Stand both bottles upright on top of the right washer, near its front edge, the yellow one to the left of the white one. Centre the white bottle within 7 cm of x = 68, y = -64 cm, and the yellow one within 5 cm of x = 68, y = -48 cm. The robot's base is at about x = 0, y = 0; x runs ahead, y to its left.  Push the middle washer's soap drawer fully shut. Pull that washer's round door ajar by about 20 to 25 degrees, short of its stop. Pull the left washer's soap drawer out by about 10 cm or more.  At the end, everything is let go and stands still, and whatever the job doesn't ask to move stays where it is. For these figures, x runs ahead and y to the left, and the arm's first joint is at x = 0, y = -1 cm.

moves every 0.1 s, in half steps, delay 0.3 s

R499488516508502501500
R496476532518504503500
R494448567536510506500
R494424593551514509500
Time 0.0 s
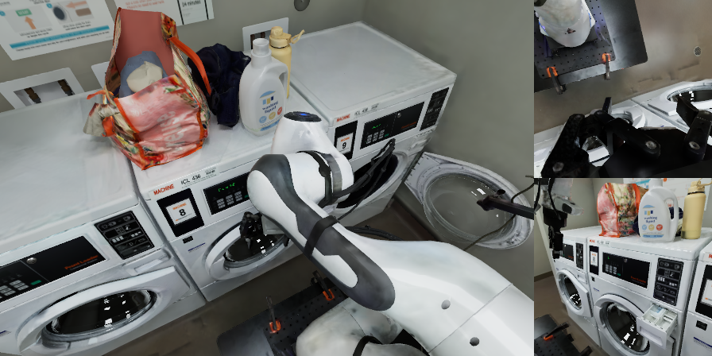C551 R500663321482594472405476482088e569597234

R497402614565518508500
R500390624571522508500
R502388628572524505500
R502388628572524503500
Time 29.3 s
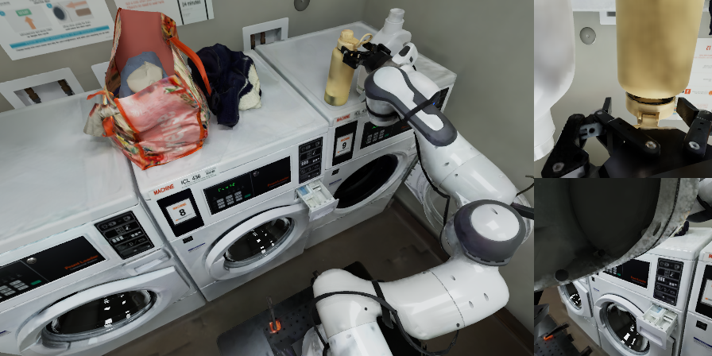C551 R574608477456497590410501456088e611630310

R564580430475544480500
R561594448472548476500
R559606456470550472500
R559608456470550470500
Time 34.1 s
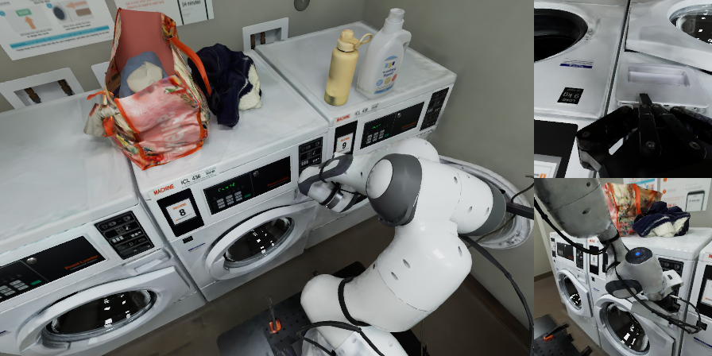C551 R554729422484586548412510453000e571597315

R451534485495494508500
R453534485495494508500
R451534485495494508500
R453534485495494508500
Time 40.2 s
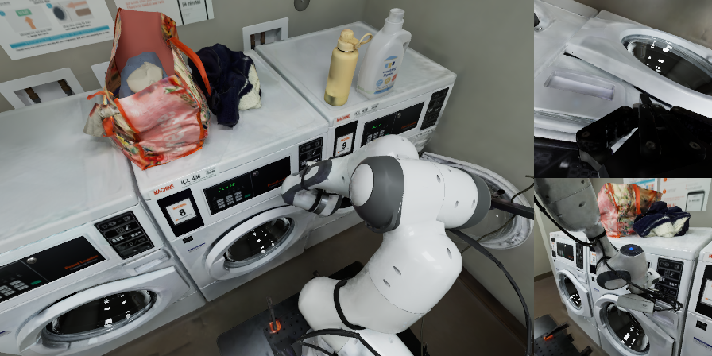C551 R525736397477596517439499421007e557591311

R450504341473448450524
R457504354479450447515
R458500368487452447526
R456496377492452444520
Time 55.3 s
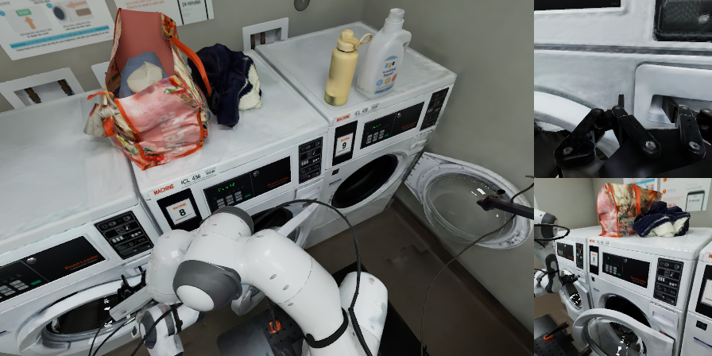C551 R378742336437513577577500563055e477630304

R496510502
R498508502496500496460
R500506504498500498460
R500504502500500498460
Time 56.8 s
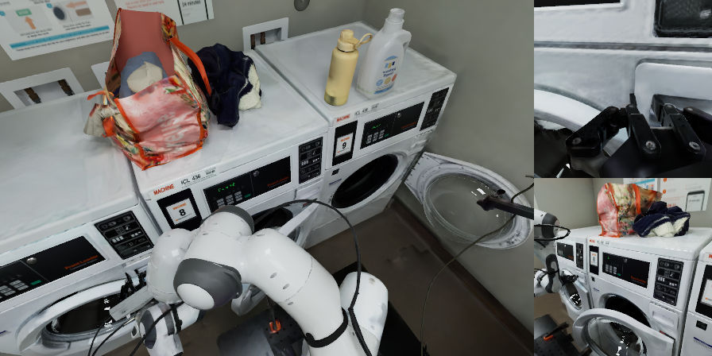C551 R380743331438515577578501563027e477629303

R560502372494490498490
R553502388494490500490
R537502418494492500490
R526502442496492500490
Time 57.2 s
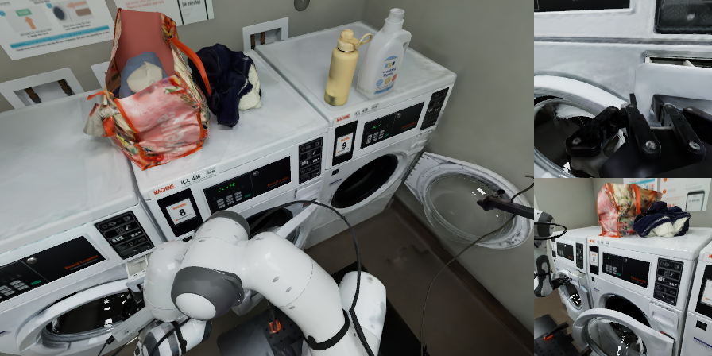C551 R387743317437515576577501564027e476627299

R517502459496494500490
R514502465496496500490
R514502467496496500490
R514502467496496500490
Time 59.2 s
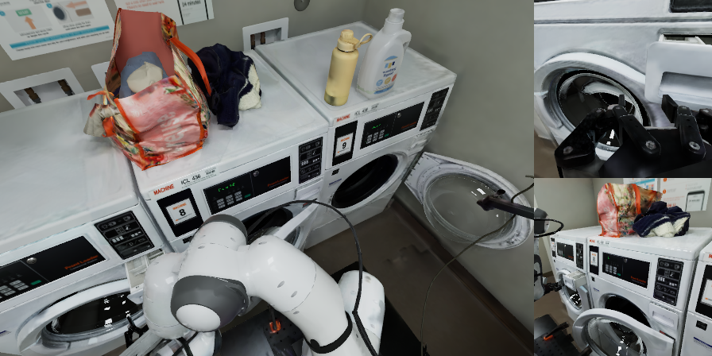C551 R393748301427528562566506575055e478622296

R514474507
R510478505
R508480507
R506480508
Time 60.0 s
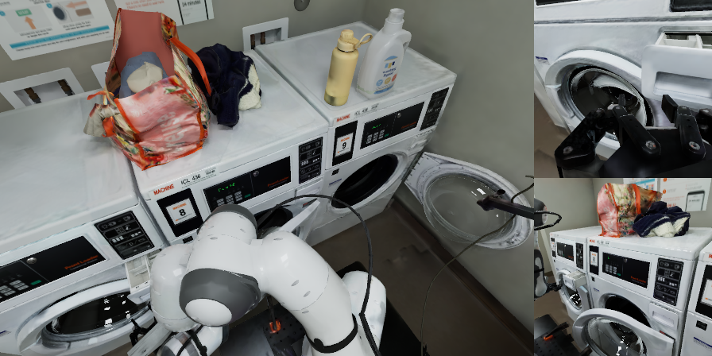C551 R396744301424529559563509577055e482616296

R498504498
R498506498
R498504498
R498504498
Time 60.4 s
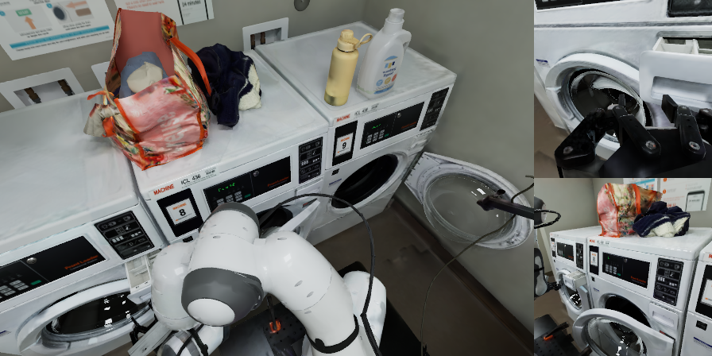C551 R396744302424529558563509577055e483615296

R498504498
R498504498
R498504498
R498504498
R498504500
R498504500
R498504498
R498504500
R498504500
R498504500
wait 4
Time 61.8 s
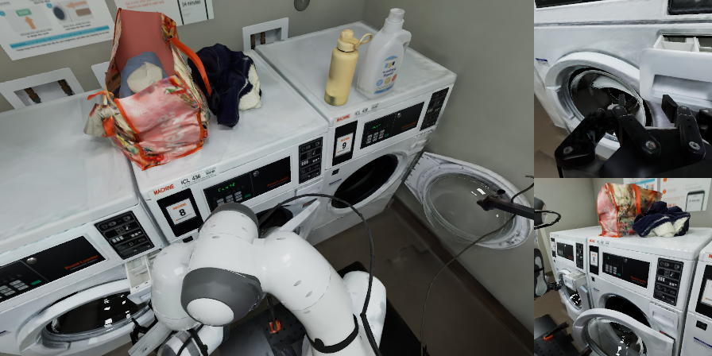C551 R396744302424529558563509577055e483615296

done
